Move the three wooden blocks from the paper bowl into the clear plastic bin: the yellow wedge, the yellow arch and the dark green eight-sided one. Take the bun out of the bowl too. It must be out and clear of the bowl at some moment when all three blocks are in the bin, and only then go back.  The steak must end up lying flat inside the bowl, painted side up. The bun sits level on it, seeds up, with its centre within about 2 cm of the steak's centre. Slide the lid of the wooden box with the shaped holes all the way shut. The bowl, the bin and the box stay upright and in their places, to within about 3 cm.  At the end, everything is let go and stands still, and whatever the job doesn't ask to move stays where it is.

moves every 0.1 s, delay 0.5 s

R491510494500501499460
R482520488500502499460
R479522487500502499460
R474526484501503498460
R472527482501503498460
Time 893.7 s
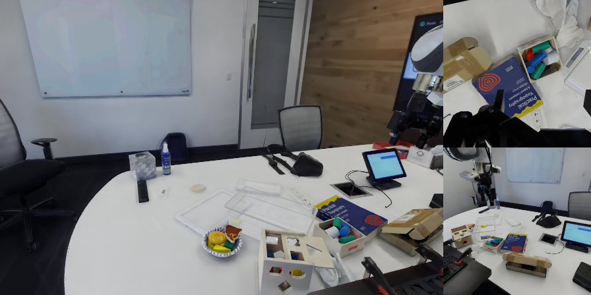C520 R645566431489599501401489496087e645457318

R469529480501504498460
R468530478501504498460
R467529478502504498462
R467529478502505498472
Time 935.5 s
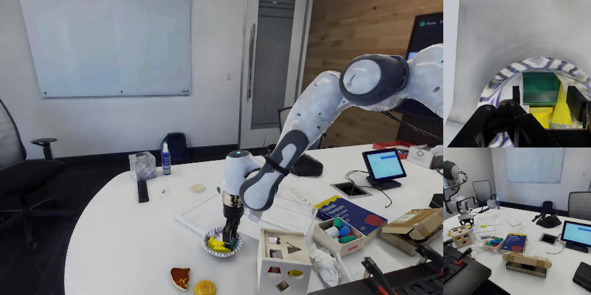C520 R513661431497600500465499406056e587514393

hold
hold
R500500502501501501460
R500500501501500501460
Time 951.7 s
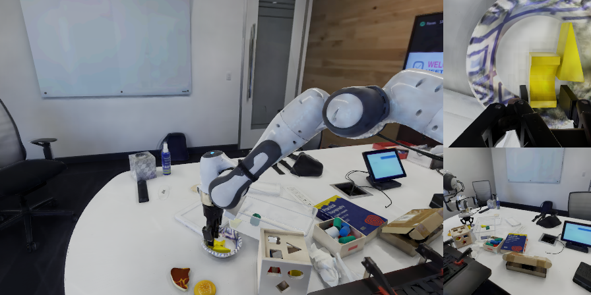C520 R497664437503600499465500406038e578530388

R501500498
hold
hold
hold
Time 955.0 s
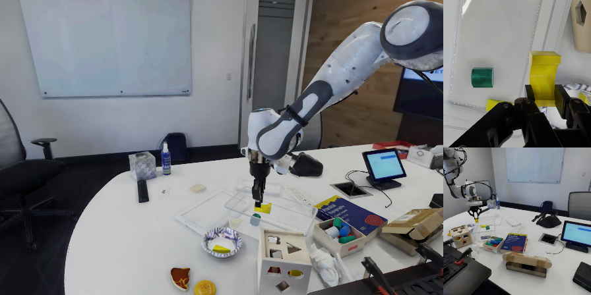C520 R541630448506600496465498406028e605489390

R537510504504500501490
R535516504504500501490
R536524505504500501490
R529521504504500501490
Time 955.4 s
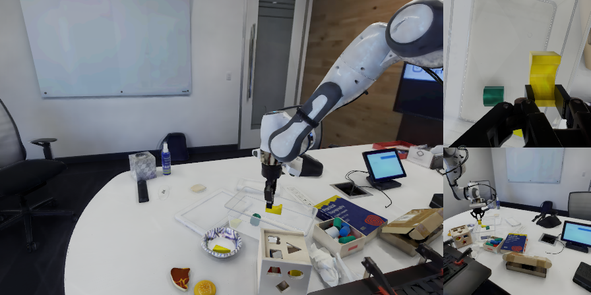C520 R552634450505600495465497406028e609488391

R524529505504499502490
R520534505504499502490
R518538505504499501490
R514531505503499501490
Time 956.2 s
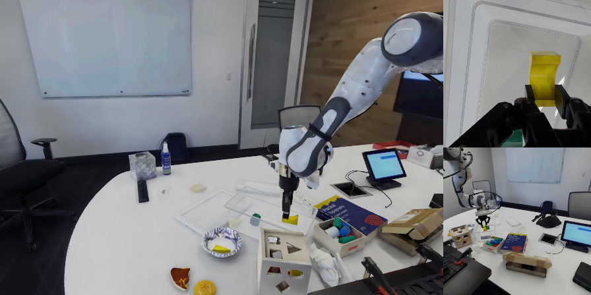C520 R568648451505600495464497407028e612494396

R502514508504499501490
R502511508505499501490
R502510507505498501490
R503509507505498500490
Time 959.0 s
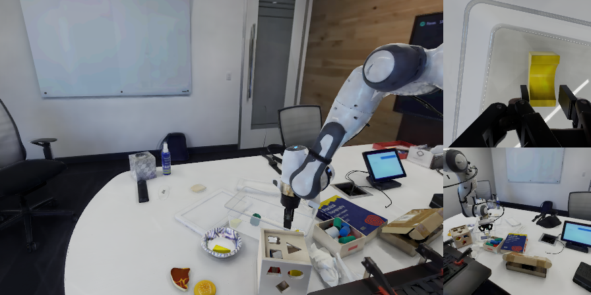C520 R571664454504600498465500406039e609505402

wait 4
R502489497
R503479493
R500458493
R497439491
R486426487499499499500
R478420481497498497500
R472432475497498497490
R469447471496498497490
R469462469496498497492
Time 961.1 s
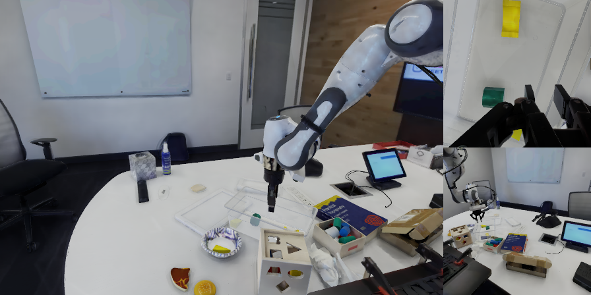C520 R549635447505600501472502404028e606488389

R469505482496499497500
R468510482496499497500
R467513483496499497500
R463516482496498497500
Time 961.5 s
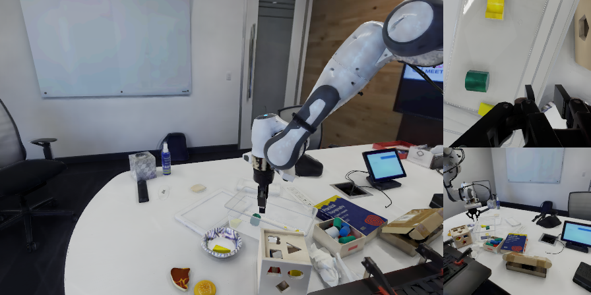C520 R539633442507600501475502403028e602488387

R470514485497498497500
R469518485497498497500
R469521486497498497500
R467525486497498497500
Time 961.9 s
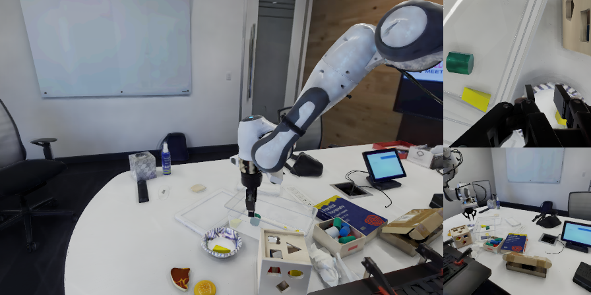C520 R529634437508600500478502402028e596492386

R474521489497499497500
R476526490498499497500
R480528493498499497500
R482529494498499497500
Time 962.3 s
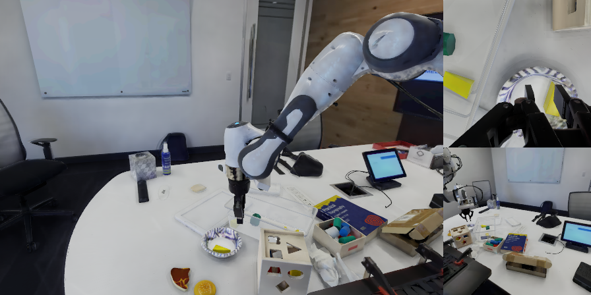C520 R520638433509600500481502402028e591497386

R485528496499499496500
R490521498499499496500
R494518500500499497500
R498515502500500497500
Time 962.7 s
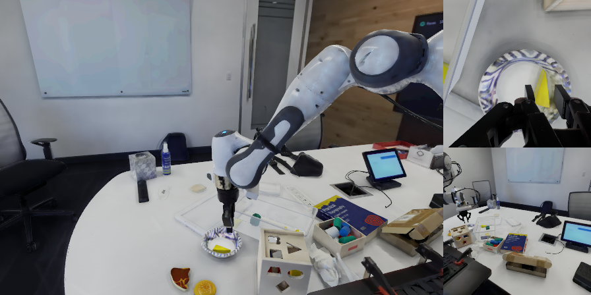C520 R510646429510600499483500401028e584505386

R500514503500500497500
R501513503
R501512502
R501510501
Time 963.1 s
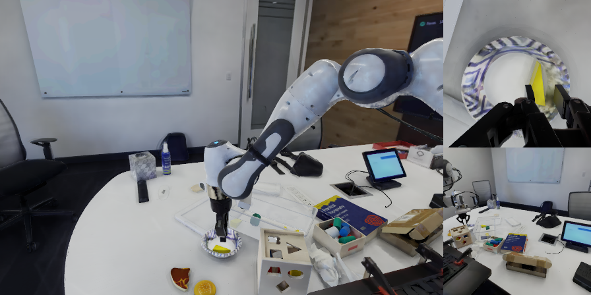C520 R505653426510599498484500401028e581512386

R501506501
R502504502
R502502502
R503501502
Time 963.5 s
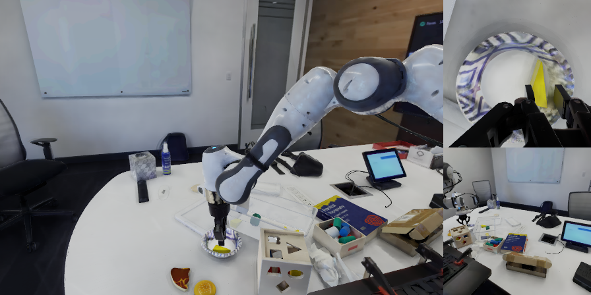C520 R505657427511599498484499401028e579516386

R503501502
R503501501
R502503501
R500505501
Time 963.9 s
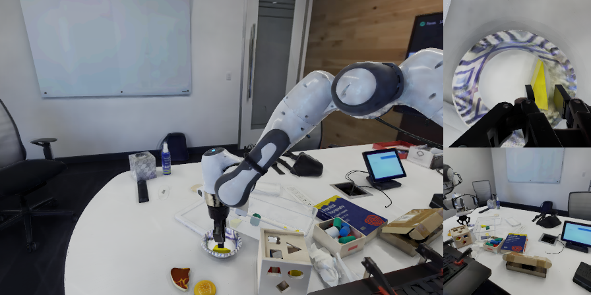C520 R505658427511599498484499401028e579517386

R499505501
R500504501
R500502501
hold
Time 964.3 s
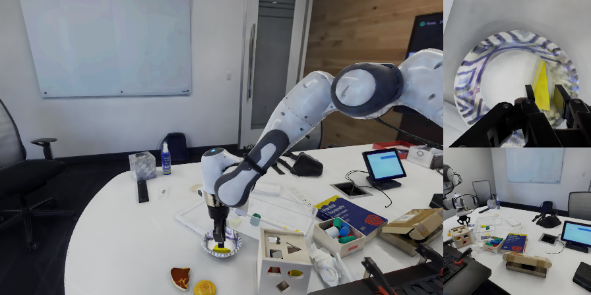C520 R505659427512599498484500401028e578518386

hold
hold
hold
hold
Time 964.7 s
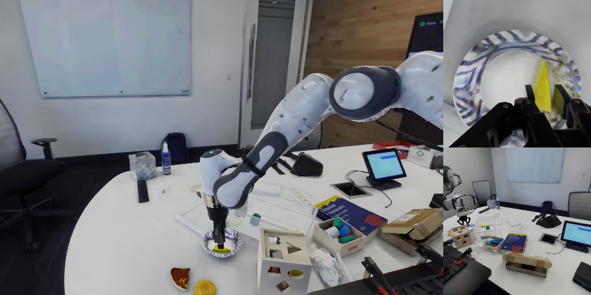C520 R505660427512599498484500401028e578519386

hold
R501504498
R501506497499499500500
R501508497
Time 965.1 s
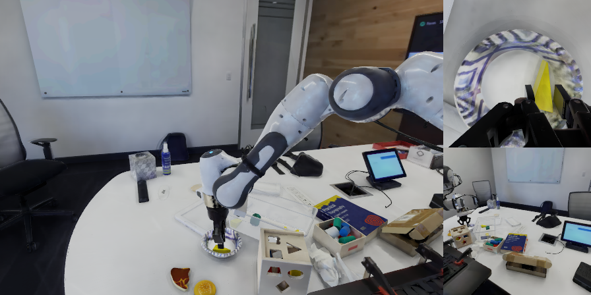C520 R505660428513599498484500401028e578519386

R501509498
R500510500
R499510501
R498508501
R498505501
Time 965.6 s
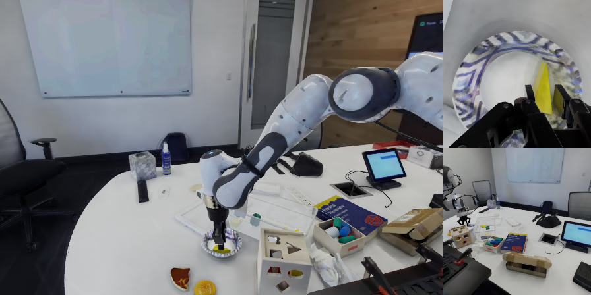C520 R505661427513599498484500401028e578520386

R498502502
R498501502
R498500502
R498500501
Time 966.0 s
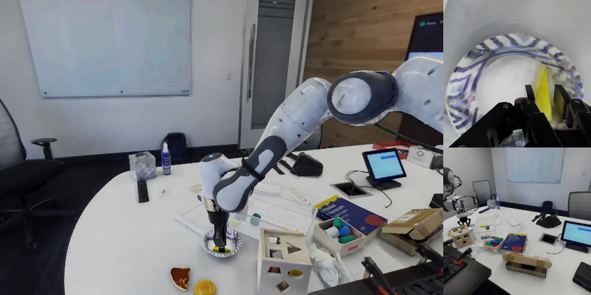C520 R506664426514599497484499401028e577522386

R498501501
hold
hold
hold
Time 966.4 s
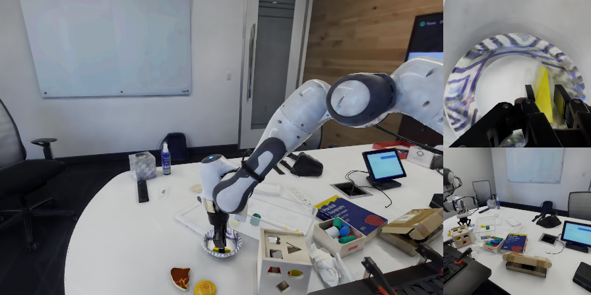C520 R506664427514599497484500401028e577522386

hold
hold
hold
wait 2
R500499500500499500471
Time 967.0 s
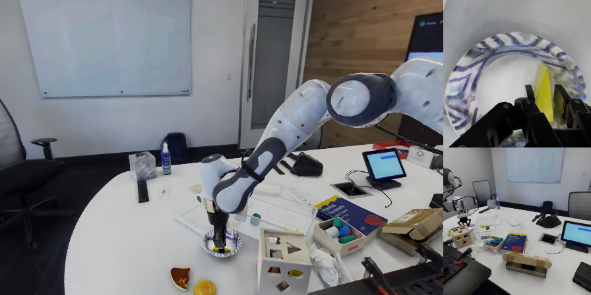C520 R505664427514599497485500401028e577523386

R500499500500499500471
R500499500500500500474
R500499500500500500481
R500499500500500500481
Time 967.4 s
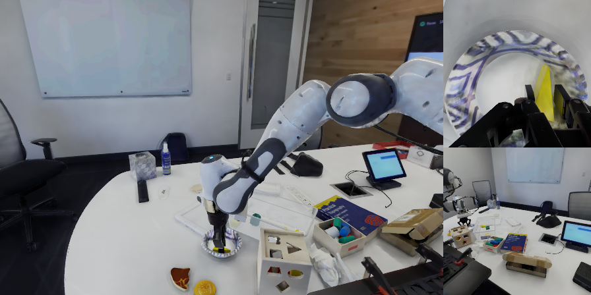C520 R505664427513599498485500401028e577523386

R500499500500500500481
R500499500
R501499500
R501499499
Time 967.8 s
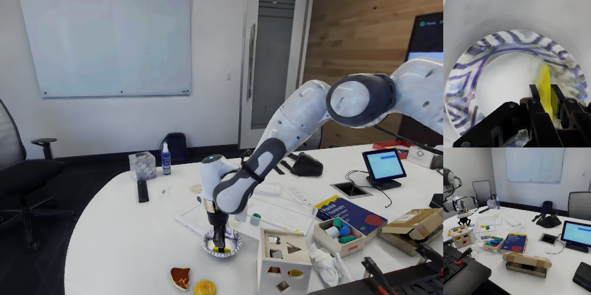C520 R505664427513599498485500401019e577521386

R501499499
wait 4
R504489497
R508479495
R512460498500501500490
R516442502500503500490
R525431511500506499490
R534426517499508499490
R546431521498511498490
R555438523497513498490
R557453519496512498490
R555466516496511498490
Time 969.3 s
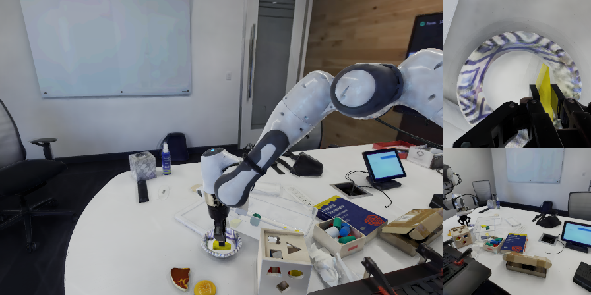C520 R506654430511599500485502401019e580514386

R551474512496510498490
R537483504496508498490
R535487505496508498490
R536490508497508498490
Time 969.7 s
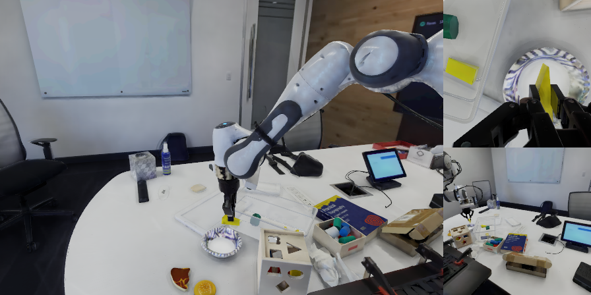C520 R517636441510599500474503404019e588501386

R541491513497509498490
R534492510497507499490
R534498511497508499490
R534504511497508499490
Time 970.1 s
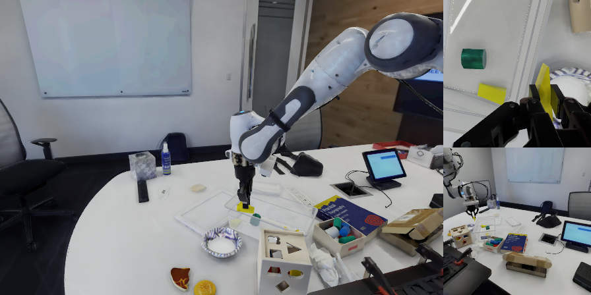C520 R529631447511599498465502406019e595494388

R537509514497509500490
R528508510497507500490
R523518510498506501490
R519528510498506501490
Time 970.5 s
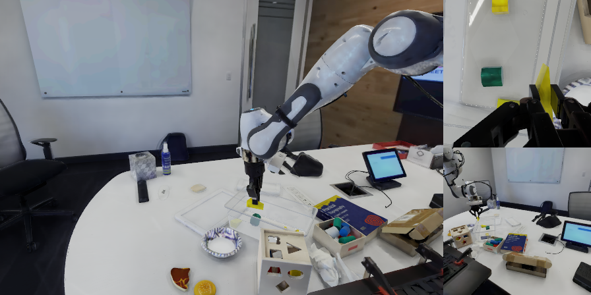C520 R539630453511599497458502409019e599493389

R518538511498506502490
R513533508498505502490
R508537508499504502490
R503540507499503502490
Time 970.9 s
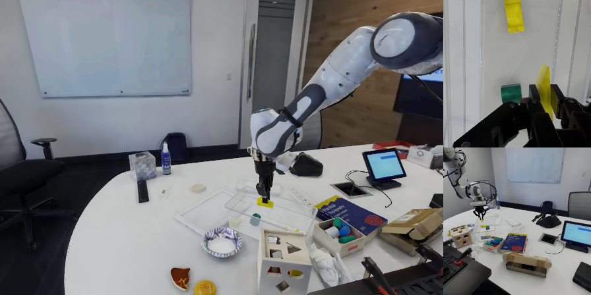C520 R549632458513599495451502413019e601494391

R500543507499503501490
R498536506
R496534506
R495530505
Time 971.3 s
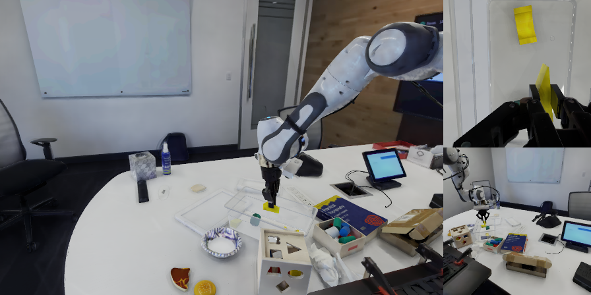C520 R555641460512599494447501415019e602498394

R494527505
R495522504
R495520504
R495517504
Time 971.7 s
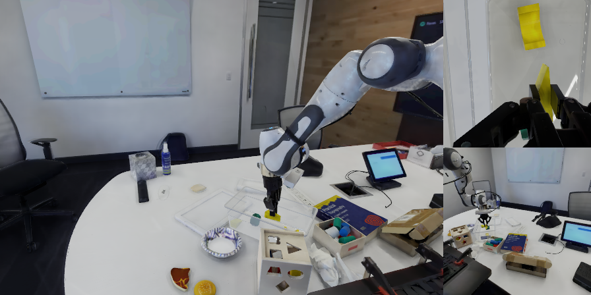C520 R557652461512599493446501416019e601504397

R495516503
R495515503
R495512503
R496510503
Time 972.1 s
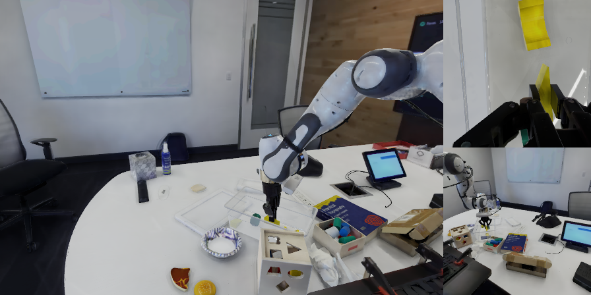C520 R557657461512599493446500416019e600509399

R496507503
R496506503
R496506502
R496506502
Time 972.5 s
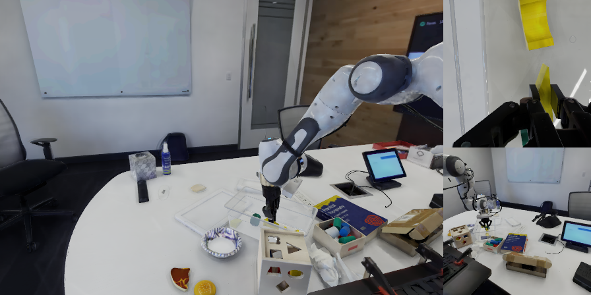C520 R557660461512599493446500416019e600512400

R497506501
R497507502
R498507502
R498505502
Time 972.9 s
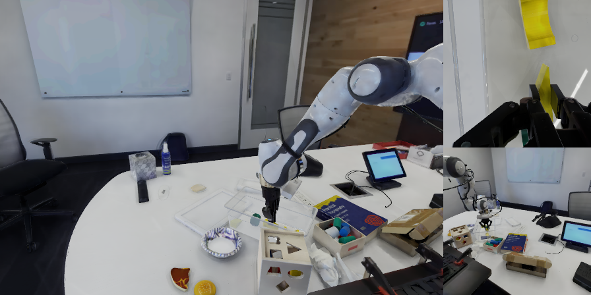C520 R556661462511599493446500416019e599513400

R499502501
hold
hold
R500499499499501500514
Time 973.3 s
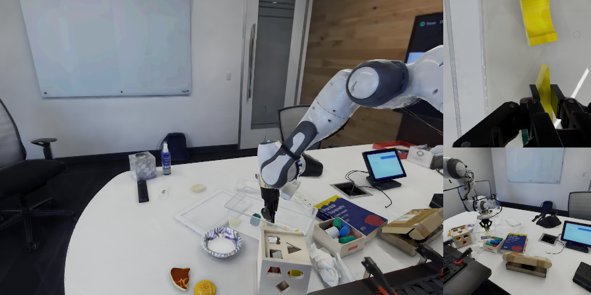C520 R555663462511599493446500416019e599515400

R501499498499501500510
R501499498499501500510
R501499498
R501499498
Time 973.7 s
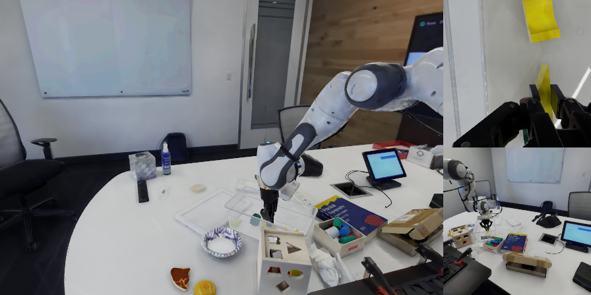C520 R555664463511599493446500416019e599516401

R501499499
R501499499
R501499499
R501499499
